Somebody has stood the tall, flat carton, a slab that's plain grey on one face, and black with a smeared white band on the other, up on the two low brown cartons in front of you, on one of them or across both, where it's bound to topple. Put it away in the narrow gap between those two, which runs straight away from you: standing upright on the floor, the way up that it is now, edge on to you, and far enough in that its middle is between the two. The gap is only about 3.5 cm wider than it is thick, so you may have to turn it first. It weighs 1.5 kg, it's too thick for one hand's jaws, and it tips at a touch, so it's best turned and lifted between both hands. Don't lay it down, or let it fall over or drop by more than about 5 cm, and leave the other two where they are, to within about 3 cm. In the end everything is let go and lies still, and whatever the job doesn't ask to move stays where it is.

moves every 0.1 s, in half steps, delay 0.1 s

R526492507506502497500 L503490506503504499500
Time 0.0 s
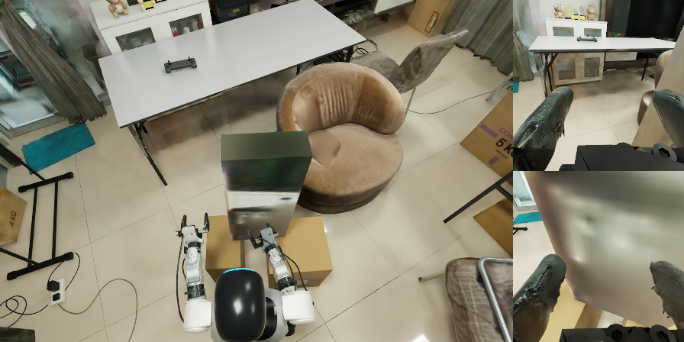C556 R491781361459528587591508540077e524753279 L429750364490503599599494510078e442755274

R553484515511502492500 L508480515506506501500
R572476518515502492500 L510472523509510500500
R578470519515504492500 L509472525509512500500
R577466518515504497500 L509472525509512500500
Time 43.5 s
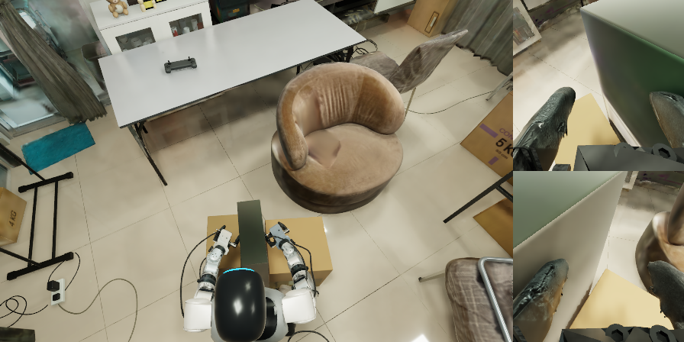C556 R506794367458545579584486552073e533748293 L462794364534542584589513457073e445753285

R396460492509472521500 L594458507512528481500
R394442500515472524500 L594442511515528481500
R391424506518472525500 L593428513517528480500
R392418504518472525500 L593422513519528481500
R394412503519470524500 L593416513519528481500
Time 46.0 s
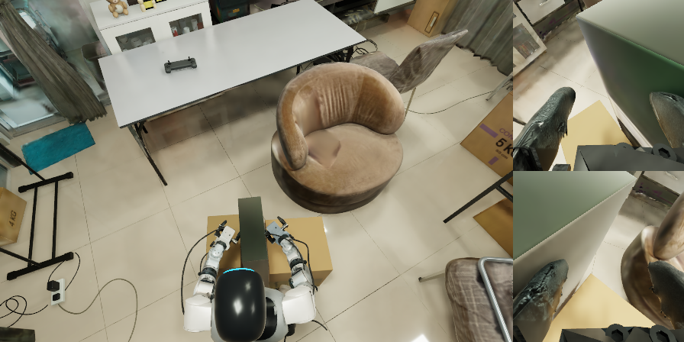C556 R506793372460543581577469555073e531745298 L463794369533540585585525455073e445751291

R389476475503470520500 L598474491506528485500
R389474475503470520500 L598474491506530485500
R389474475503468520500 L598474491504530484500
R389474475503468520500 L596474490504528484500
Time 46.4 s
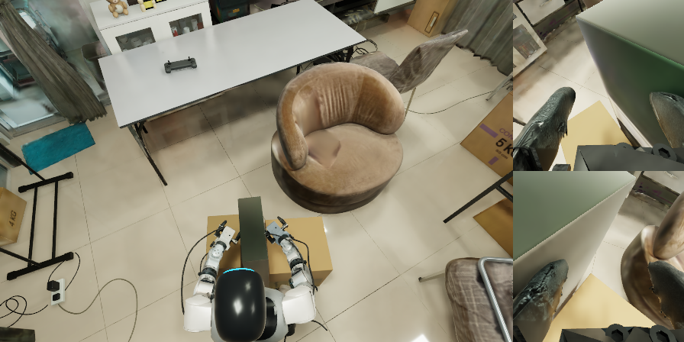C556 R506793372460543581578469555073e531746298 L463794369533540585585526455073e445751291

R389474475503468520500 L596474490504528484500
R389474475503468520500 L596474490504528484500
R389474475503468520500 L596474490504528484500
R402480475502472517500 L589476490503526486500
R413486477501474514500 L583480489502524488500
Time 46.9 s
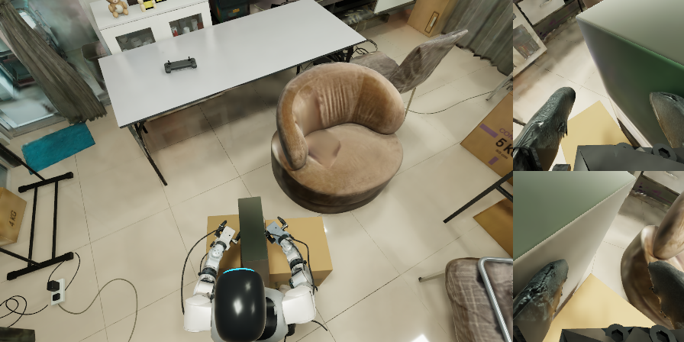C556 R506793372460543581578469555073e531746298 L463794369533540585585525455073e445751291

R429484480502478513500 L572480493503520490500
R442484485503482511500 L562480494505516491500
R455484487502486510500 L551480498504512493500
R465486493502490508500 L538482500503508495500
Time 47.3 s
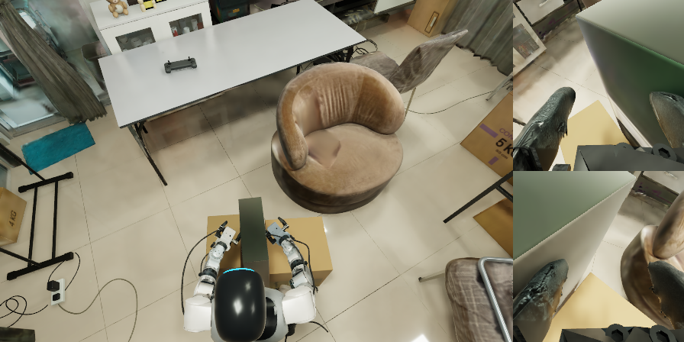C556 R507794371460543581578469555074e532746298 L464794369533540585585525454074e445751290

R478488495503494506500 L529484502503506495500
R488492498503496504500 L516488504504504497500
R501494498503498504500 L507490504503500499500
R512496499502502501500 L494492503502498501500
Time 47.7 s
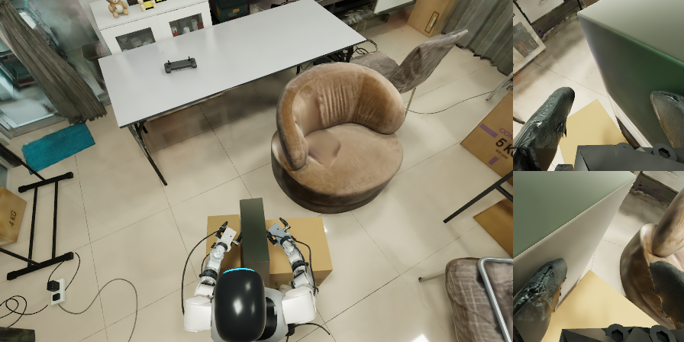C556 R509794370461544581577468555076e533746296 L464794368533541585585525455076e445752289

R525494500 L474490502
R538492502 L459486501
R551484498 L445478493
R562478494 L439466491
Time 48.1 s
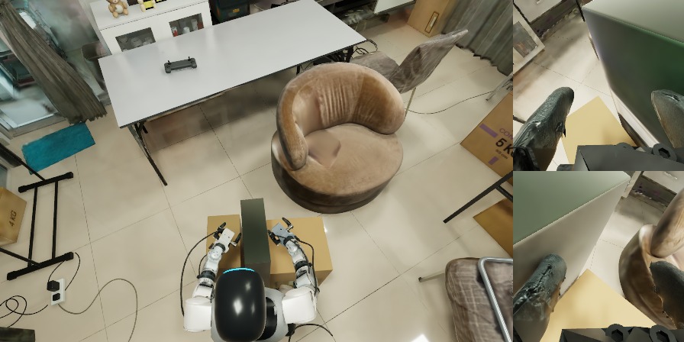C556 R513793370460543581577468556076e536746295 L461794366534542584584526453076e443752287

R556456484 L446444483505498496500
R546440477 L451428477505498496500
R528422469 L469410472506498497500
R511412470502500505500 L483402473505500498500
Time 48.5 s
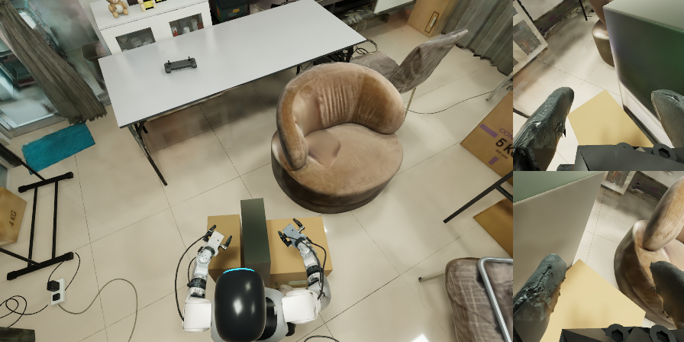C556 R525785365461544580577468555076e545744288 L451786360533542584585525454076e437753278

R500436482 L492428485
R497466496 L495458497
R504490502 L496482503
R508496502 L495490502
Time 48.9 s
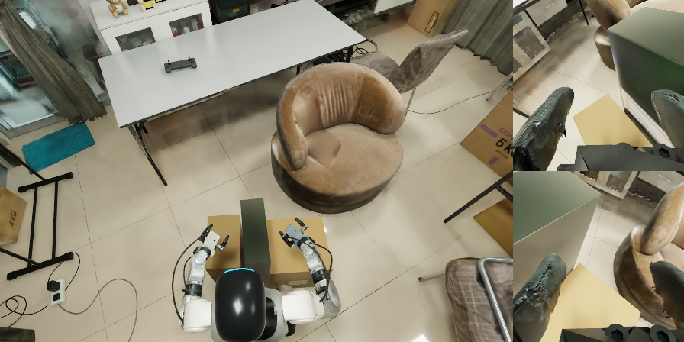C556 R524778363459543580577469556076e550742282 L450778358534541585585526454076e435753273

R506496501 L495492502
R506496501 L495492502
R506498501 L497494501
R505500498 L497496501
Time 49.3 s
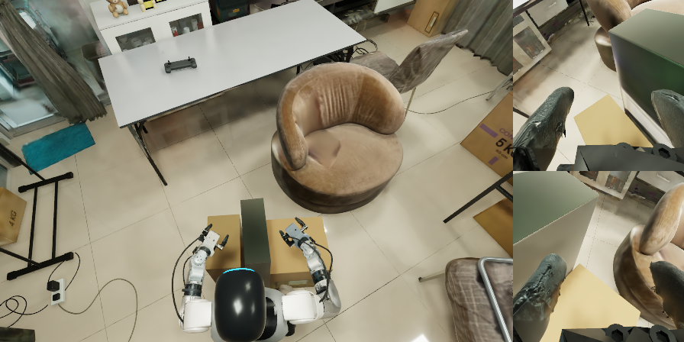C556 R524777363460543581577469555076e550742282 L450778358534541585585526454076e435753273

hold
hold
hold
hold
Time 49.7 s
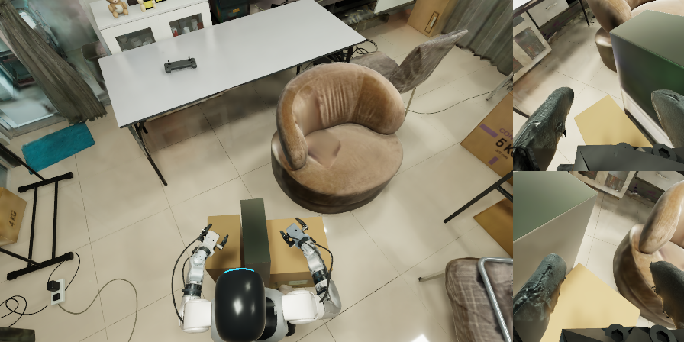C556 R525777363460543581578469555077e550742282 L450777358534540585585526454076e434753273

hold
hold
hold
hold
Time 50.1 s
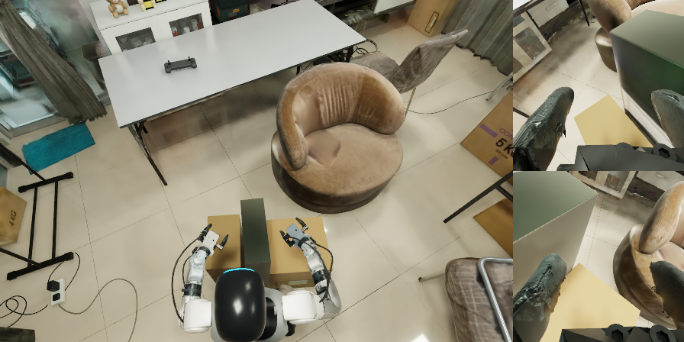C556 R525777363460543581578469555077e550742282 L450777358534540585585526454076e434753273

hold
hold
hold
hold
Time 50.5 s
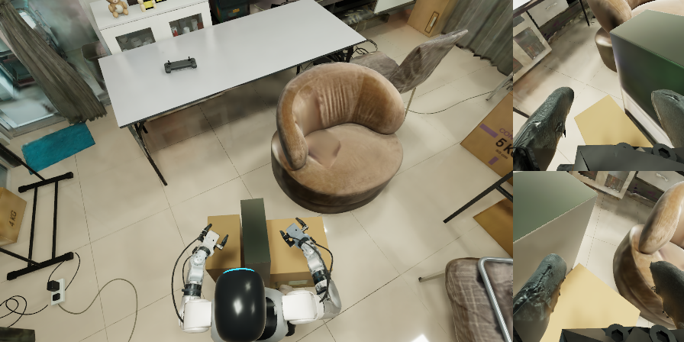C556 R525777363460543581578469555077e550742282 L450777358534540585585526454076e434753273

hold
hold
hold
hold
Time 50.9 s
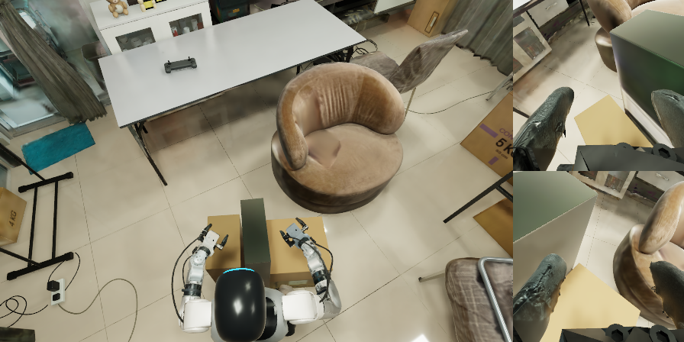C556 R525777363460543581578469555077e550742282 L450777358534540585585526454076e434753273

done
